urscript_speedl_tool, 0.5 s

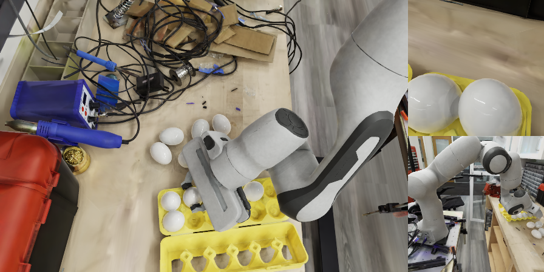R -24 656 178, -65 71 -27, -39 0 92, 43. Camera 711, 1 89 45, 100 -1 0

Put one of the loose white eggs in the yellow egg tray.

speedl(in_tool([0.001, 0.002, -0.001, 0.00, 0.00, 0.00]), a=5)
rq_move(66)
